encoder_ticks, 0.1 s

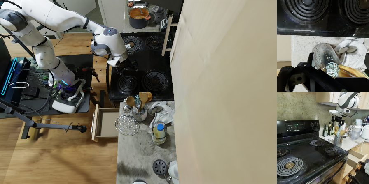R joints 16 -2 -32 -129 -9 142 78, 552 -172 259, 23 -13 -97, 97 4 22, 87. Camera 572 -733 1117, 3 44 -90, 100 -9 -1
2230,2025,1683,576,1950,3660,2932,87

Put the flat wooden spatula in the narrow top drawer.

2250,2118,1695,668,1747,3590,3142,87
